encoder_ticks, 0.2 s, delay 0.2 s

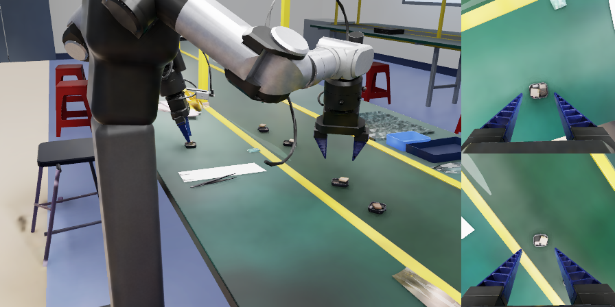R joints -51 -43 36 -78 -63 76 -113, 477 -182 85, 21 28 -94, 82 -58 1, 70. L joints 25 51 -15 -141 25 70 70, 188 261 37, 32 -11 -94, -31 -95 0, 69. Camera -184 -1137 501, 33 88 -34, 94 -35 0
1464,1557,2455,1155,1333,2915,762,70,2332,2629,1876,443,2329,2839,2839,69

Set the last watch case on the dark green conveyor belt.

1464,1557,2455,1155,1333,2915,762,70,2330,2556,1852,476,2252,2853,2787,65
